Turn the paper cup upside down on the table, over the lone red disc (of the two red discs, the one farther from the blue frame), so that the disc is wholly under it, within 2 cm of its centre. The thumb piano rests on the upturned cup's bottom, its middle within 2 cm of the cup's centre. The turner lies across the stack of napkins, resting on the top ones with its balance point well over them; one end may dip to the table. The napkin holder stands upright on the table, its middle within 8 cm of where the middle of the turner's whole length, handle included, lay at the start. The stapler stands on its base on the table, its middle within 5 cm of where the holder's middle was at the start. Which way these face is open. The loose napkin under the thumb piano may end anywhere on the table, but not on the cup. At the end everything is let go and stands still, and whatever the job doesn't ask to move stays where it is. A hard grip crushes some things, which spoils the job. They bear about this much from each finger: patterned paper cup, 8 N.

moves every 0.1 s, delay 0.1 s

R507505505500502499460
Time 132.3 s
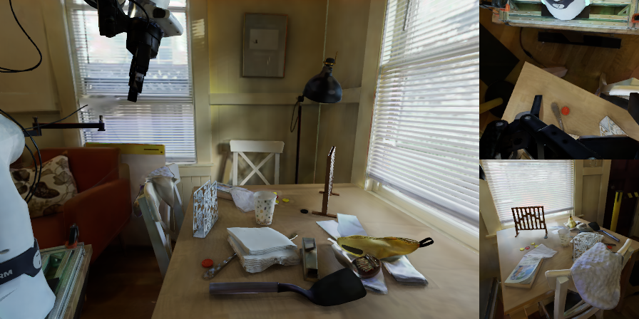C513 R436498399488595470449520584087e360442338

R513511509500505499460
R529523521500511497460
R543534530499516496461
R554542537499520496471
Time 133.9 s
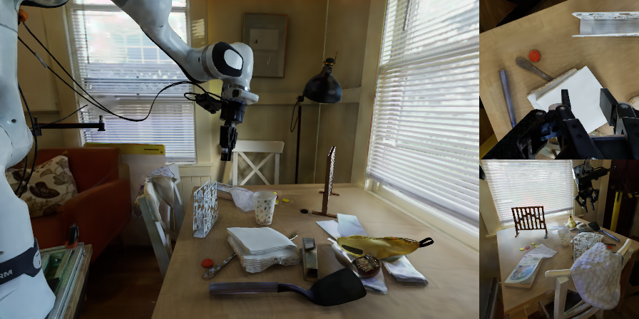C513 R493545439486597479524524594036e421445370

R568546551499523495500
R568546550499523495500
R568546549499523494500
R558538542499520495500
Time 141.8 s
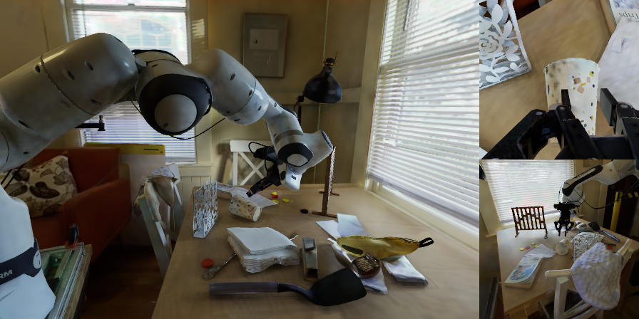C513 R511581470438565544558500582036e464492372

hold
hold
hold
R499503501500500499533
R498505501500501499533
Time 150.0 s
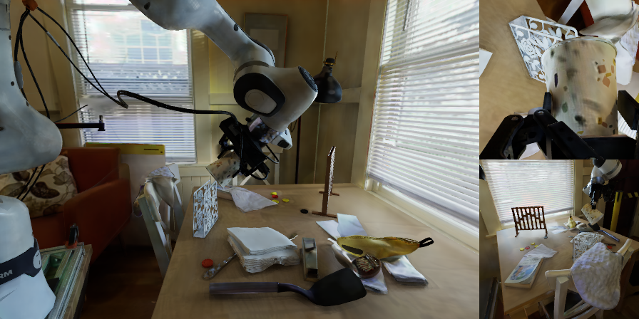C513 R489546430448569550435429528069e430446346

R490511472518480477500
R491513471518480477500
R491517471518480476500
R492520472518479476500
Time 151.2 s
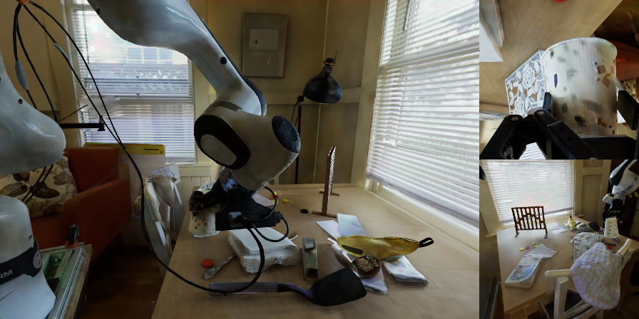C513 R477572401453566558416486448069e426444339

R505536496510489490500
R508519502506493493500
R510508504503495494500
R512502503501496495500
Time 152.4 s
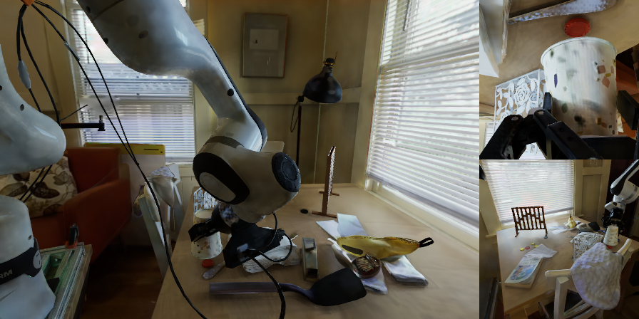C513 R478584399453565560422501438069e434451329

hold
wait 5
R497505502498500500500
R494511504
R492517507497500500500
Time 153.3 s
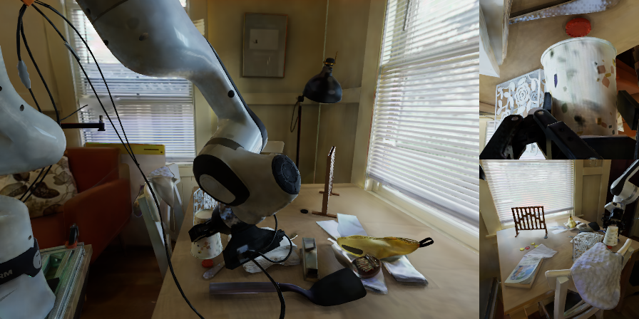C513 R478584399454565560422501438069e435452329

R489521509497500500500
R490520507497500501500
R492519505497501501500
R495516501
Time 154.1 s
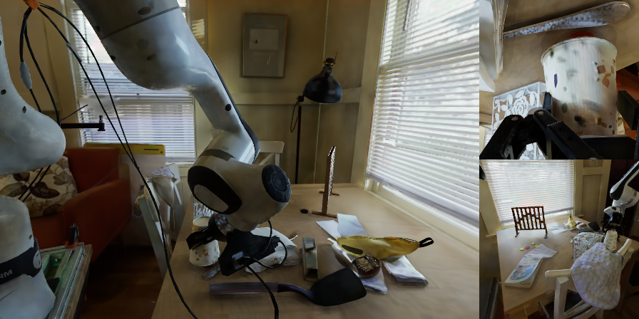C513 R476591401455567559421502438069e438455328

R496509500
R497507500
R497505500
R498504501
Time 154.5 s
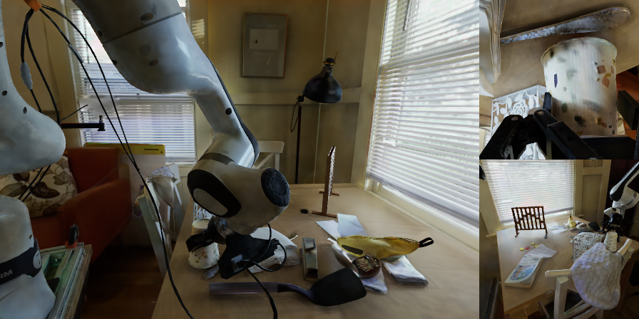C513 R475593401455567559421501438069e439455328

R499502501
hold
hold
hold
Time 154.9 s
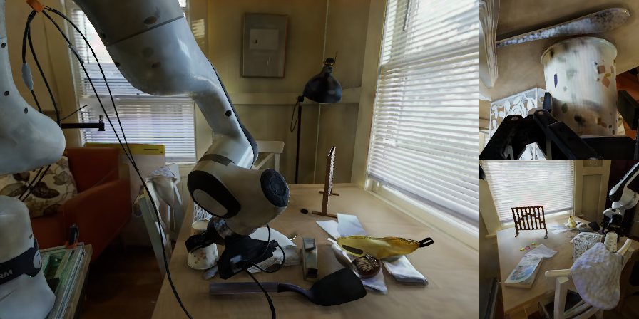C513 R475594402454567558421499438069e440456329

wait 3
R499499502
R497500503
R495500505
R494500507
R494500507
R495499506
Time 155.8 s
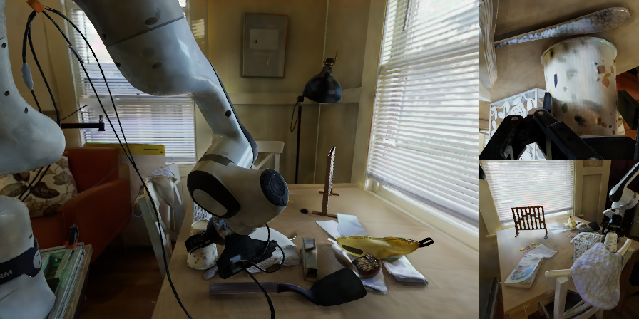C513 R474594402454567558421499438069e440456329

R496499505
R496499504
R497499503
R497499503
R497498503
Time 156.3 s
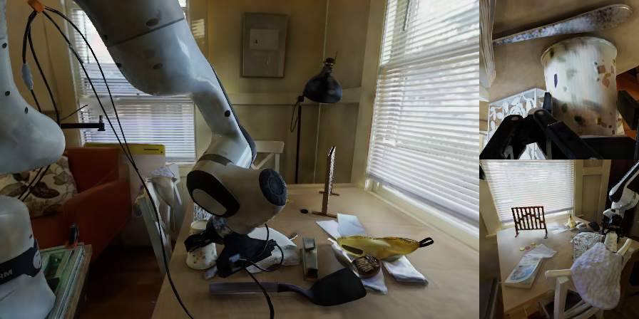C513 R474594403454568557422499438069e440456329

R498498503
R499498502
R500498500
R501498499
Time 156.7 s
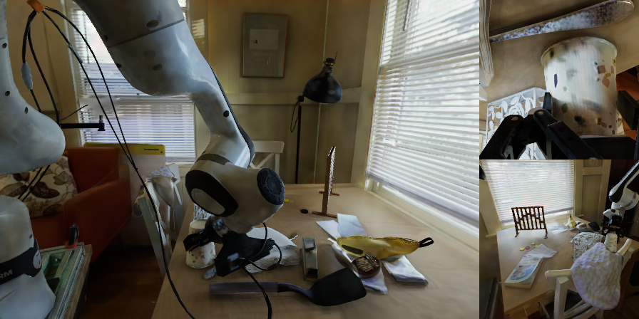C513 R473594404454567557422499438069e440456329

R501498499
R500498499
hold
hold
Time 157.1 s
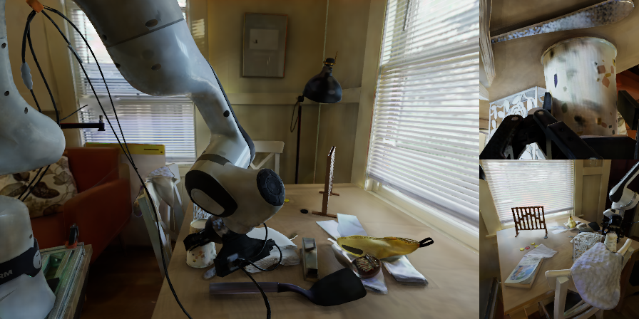C513 R473594404454567558421499439069e440455329

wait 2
R501500497
R502500496
R504500494
R505500493
R506500493
R507500492
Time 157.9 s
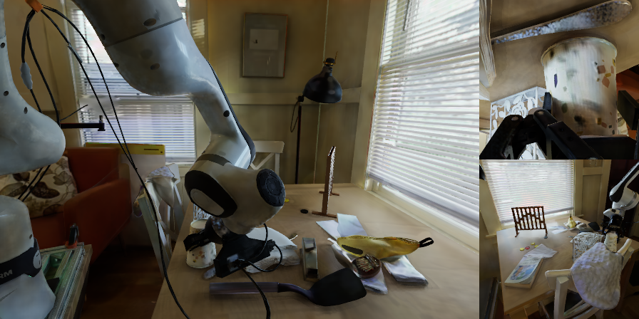C513 R474594403455567559420499440069e439455328

R506500493
R504500494
R503500495
R502500495
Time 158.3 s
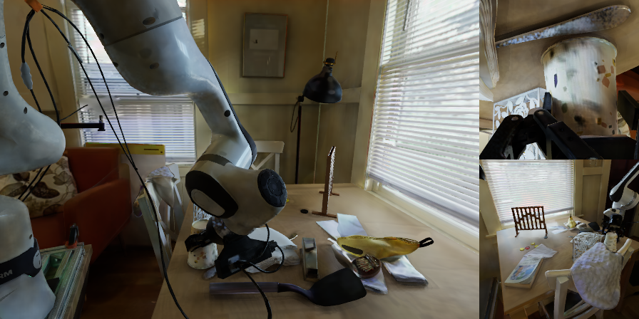C513 R475594402455567559420499440069e439456328

R502500495
R502500495
R501500496500497500500
R500500497500497501500
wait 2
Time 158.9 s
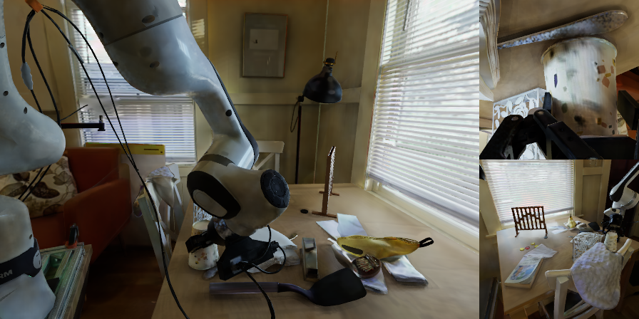C513 R475593401454567558421499439069e440456328

R499502502
R499502502
R500501502
hold
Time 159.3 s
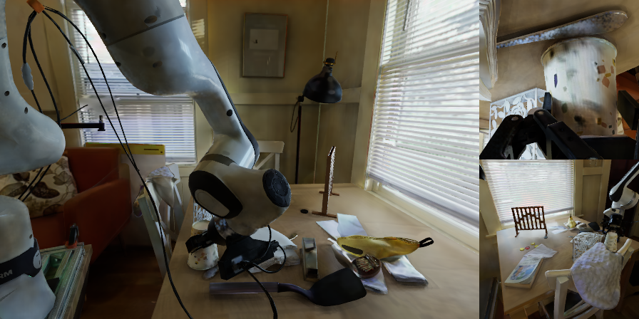C513 R475593401453567558422499438069e440456329

hold
hold
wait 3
R500501501500501500518
R500501501500501500518
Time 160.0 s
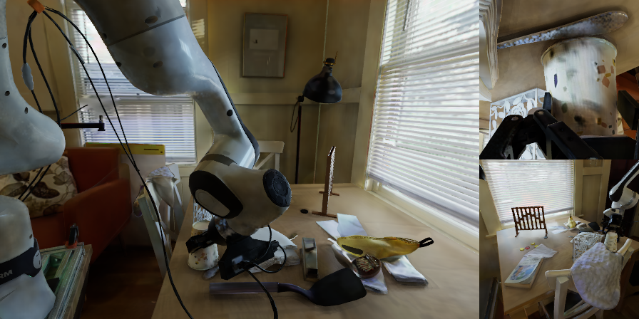C513 R475594401453567558422499438071e440456329

R500501501500501500516
R500501500500501500507
hold
hold
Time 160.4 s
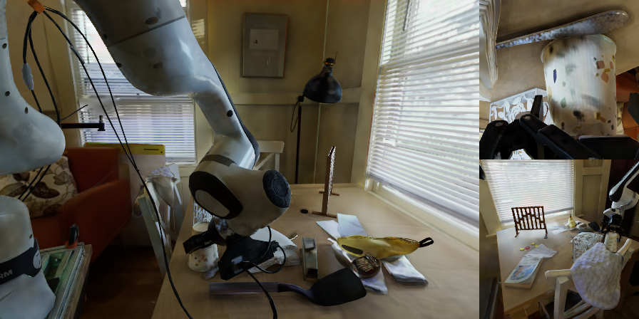C513 R475594401453567558421499438087e440456328

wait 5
R503491498
R505482495
R511461488
R514441480
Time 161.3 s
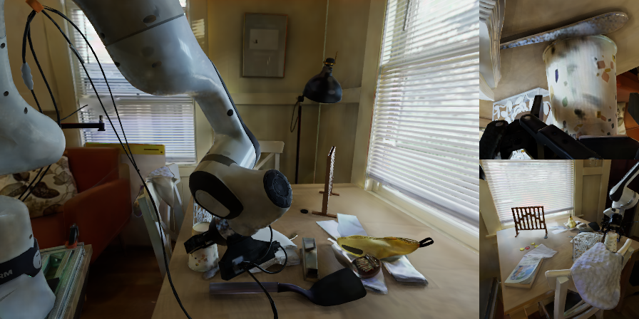C513 R476592401454567559421500439087e439455328

R523437477498505501500
R530441478496510502500
R539459485493518504500
R546474492492525506500
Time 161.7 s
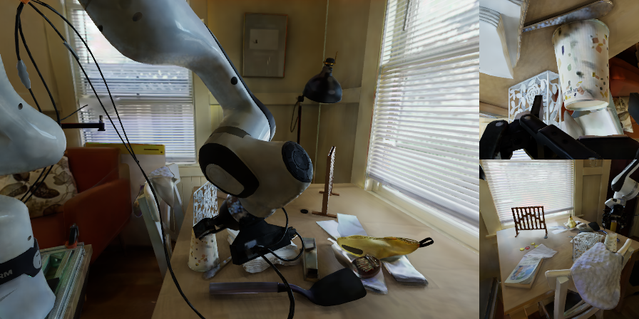C513 R485578394458568560417498444087e432450330

R551487496492530508500
R556495497492533508500
R560499499492534508500
R562501502492534508500
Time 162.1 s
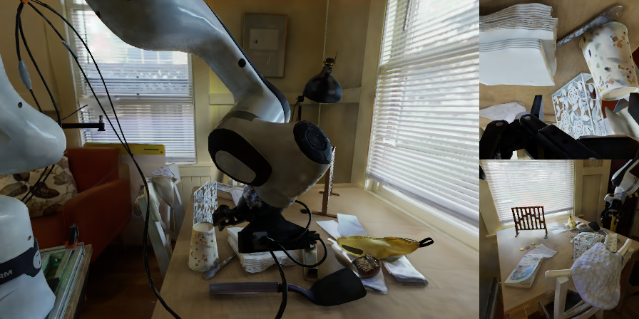C513 R503575390474572564404487476087e431449331

R564502503492534508500
R564502503493534508500
R565502503493535508500
R565502502493535507500
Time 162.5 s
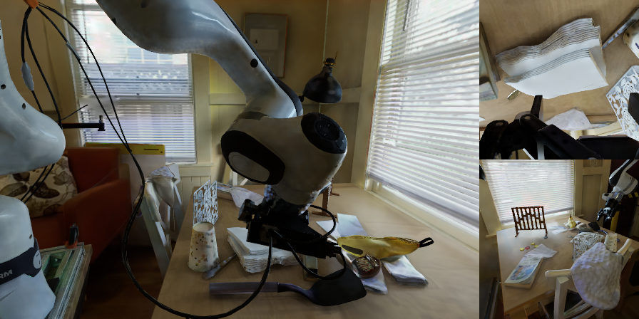C513 R518576389489577563402479508087e434451332

R565502502493535507500
R565502502493534507500
R565503501493534507500
R564503500492533507500
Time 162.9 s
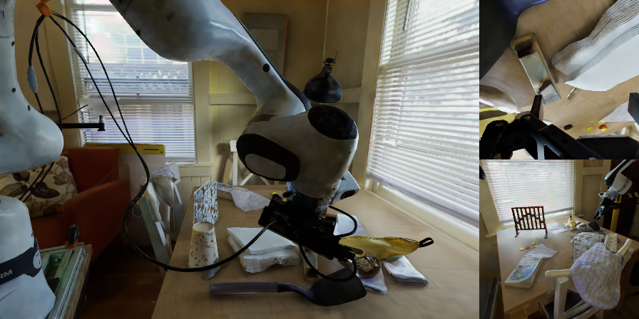C513 R537577388505582557414475544087e440454335

R562505499491531507500
R561505499491530507500
R559505499492529507500
R559504499492529506500
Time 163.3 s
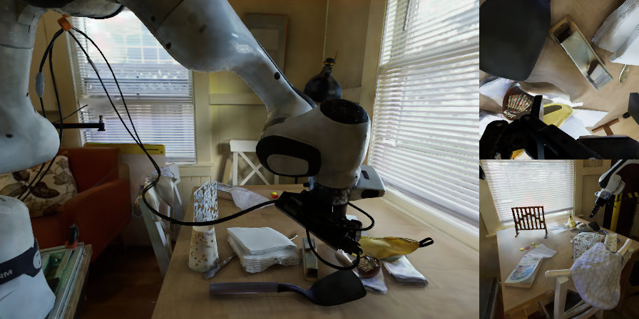C513 R553578386516587546435474572087e446458341

R559504498492528506500
R559504498491528505500
R553504500492524504500
R546503501493521504500
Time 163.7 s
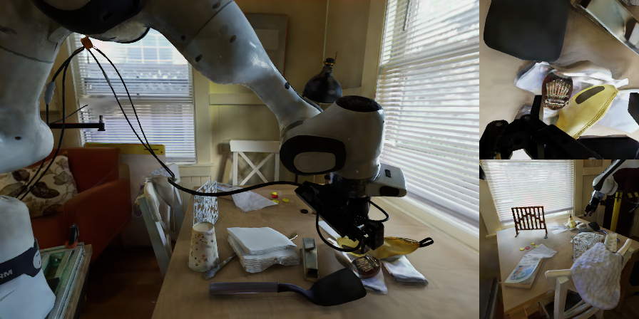C513 R569579385522592533461477589087e452464348

R531502502496513503500
R519500502497507502500
R510498502498502502500
R505497501
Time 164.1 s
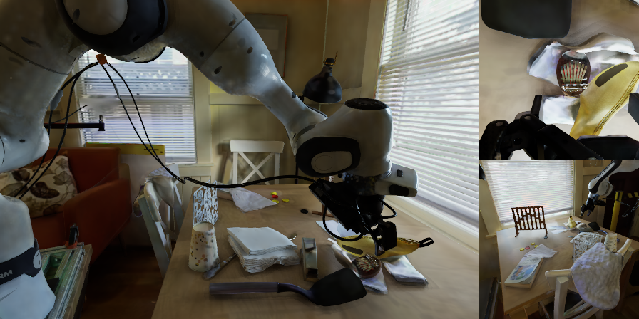C513 R578581385525593526476480595087e456470353

R503496502
R502496503
R501497504
R501498503
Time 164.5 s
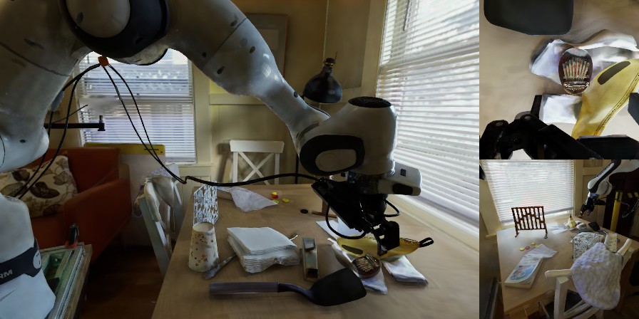C513 R578580385524594525476480595087e457470354

hold
hold
hold
hold
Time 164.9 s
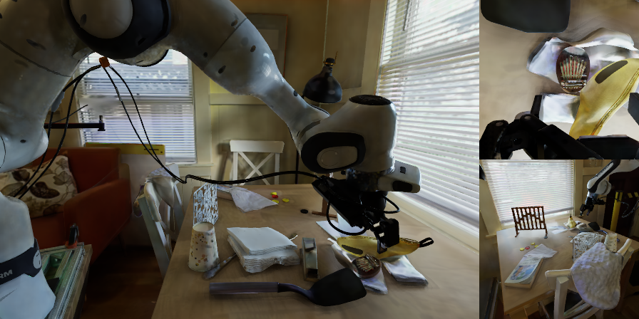C513 R578580385523594525475481595087e457470355

hold
hold
hold
R502507502500500500480
R504515504500499500480
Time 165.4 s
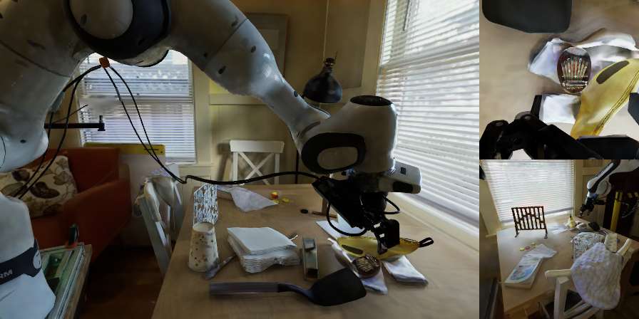C513 R578580385523594525475481595086e457471355

R508529506500498501483
R511541509500497501493
R512542510
R513539511
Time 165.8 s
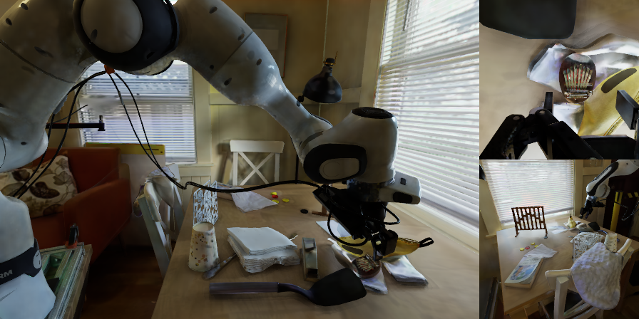C513 R579588386521595524475481595067e460475355

R512531510
R512525509
R511520508
R511517507
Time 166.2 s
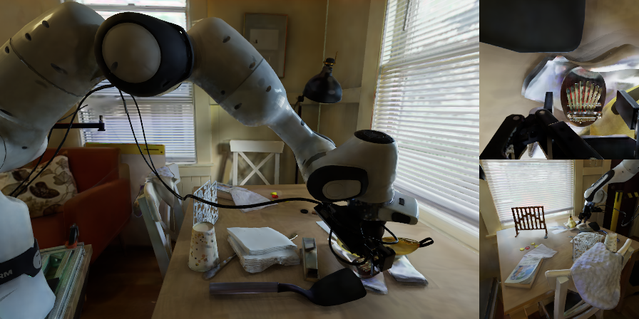C513 R580599389519595525474481595067e464484356

R509514506
R508513506
R507508504
R507504504
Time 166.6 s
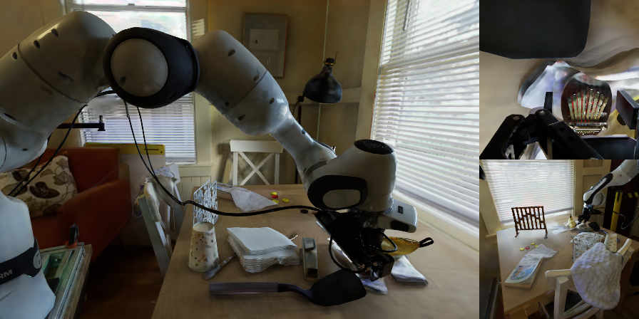C513 R581603390519595525474480595067e465487357

R507501503
R506499502
R505499502
R505500502
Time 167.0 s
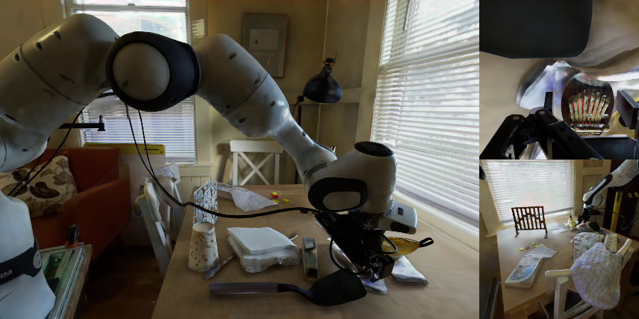C513 R582603390520595525474481595067e466488357

R503501502
R502501502
hold
hold
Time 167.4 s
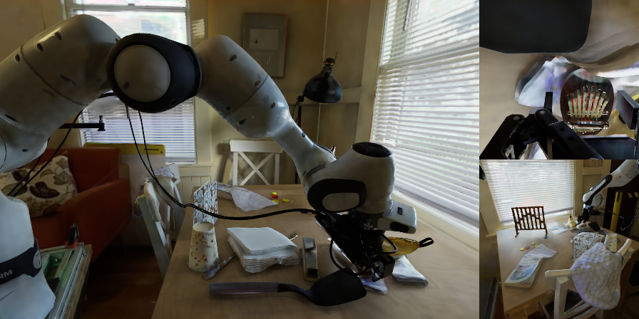C513 R583603390521594525474481595067e466488357

hold
hold
hold
R499499499500500501460
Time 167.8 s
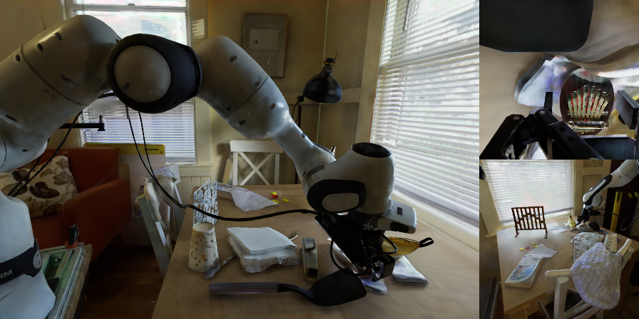C513 R583604391522594525473481594067e466488357

R499499499500500501460
R499499499500500501460
R499499499500500501460
R499500499500500501460
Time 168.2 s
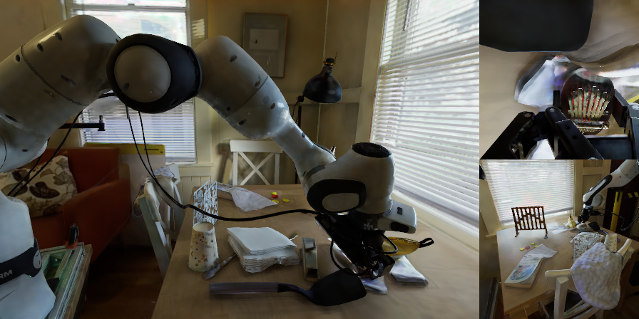C513 R583604391522594525473481594052e466488357

R499500499500500501460
R499500499500500501460
hold
hold
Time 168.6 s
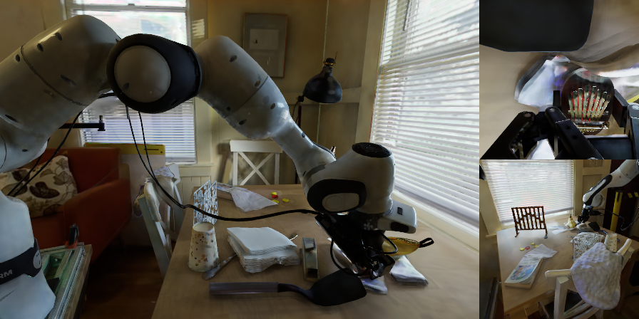C513 R583604390522594525473481594052e466488357

hold
hold
R500491500
R500483500
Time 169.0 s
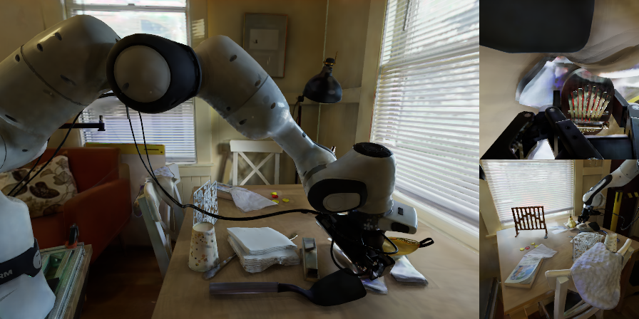C513 R583603390521595525473481594052e466488357

R499462500
R496443500
R482430501
R468424501498501502490
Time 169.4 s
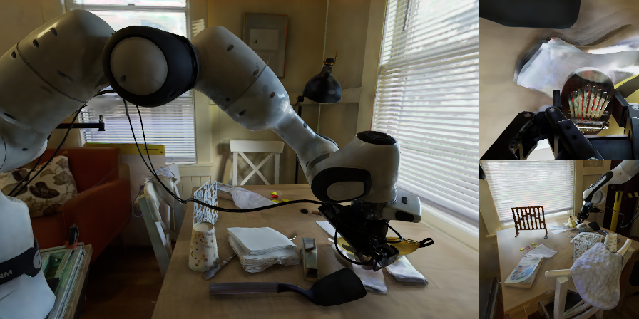C513 R585595391522594526472481594052e464484357

R443432502496502504490
R423441504495503506490
R407455505493503507490
R397464505492503507490
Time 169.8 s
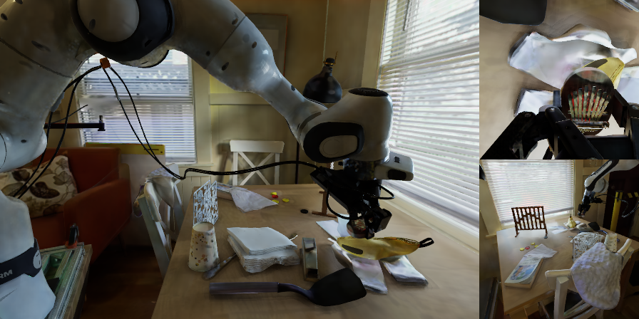C513 R575575393519595525471481594052e455469357

R392474503492503506490
R390481502492504506490
R390487500492504505490
R392490500492504504490
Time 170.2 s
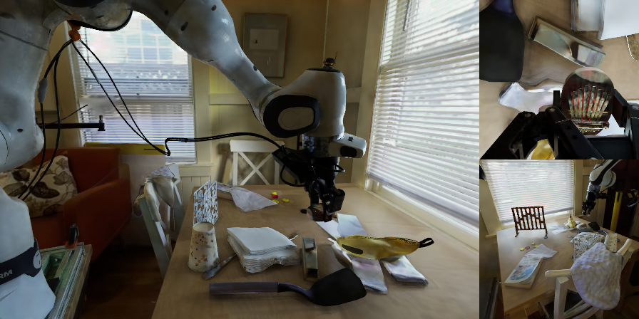C513 R549568397512598518472486595052e438452359

R395493500492504503490
R397494501493504502490
R399495502493504501490
R400496503494504500490
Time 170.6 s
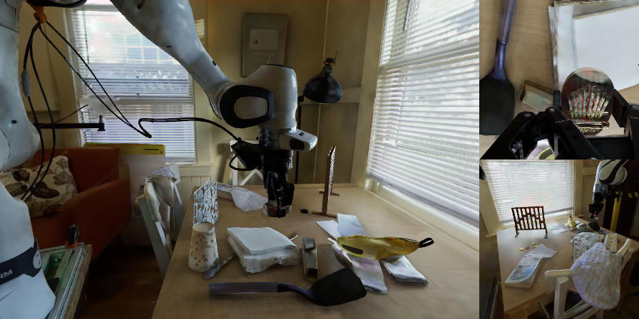C513 R521567399505599510473491596052e421442358

R401497503494504500490
R402498503494503500490
R411501502495503500490
R419503500495503500490
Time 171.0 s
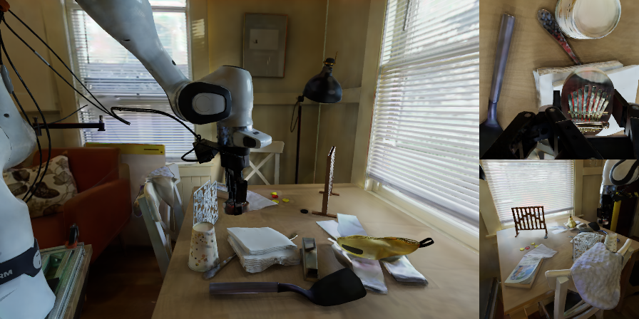C513 R494568402500600504473496596052e405437357

R440512497496504499490
R457521495497504499490
R476522495499503498490
R489520496500503497490
